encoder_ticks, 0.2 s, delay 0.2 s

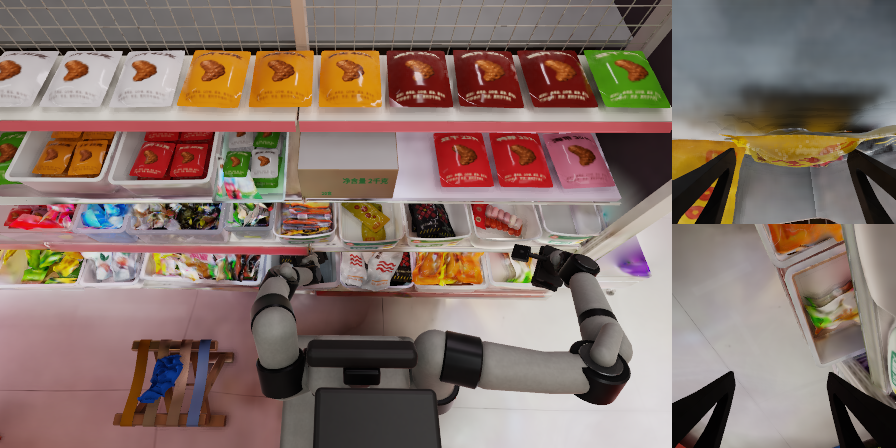R joints -76 94 -86 -90 11 5 -56, 301 -535 540, 11 -4 -99, 91 -39 12, 69. L joints -42 6 -109 -37 -50 24 -29, 500 182 208, 60 27 -75, -40 92 1, 87. Camera -106 33 1592, 47 2 -88, 2 -100 -1
1187,3116,1070,1028,2178,2108,1415,69,1568,2113,810,1628,1474,2326,1718,87

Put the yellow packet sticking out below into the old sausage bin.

1187,3116,1070,1028,2178,2108,1415,70,1574,2111,811,1640,1471,2323,1724,29
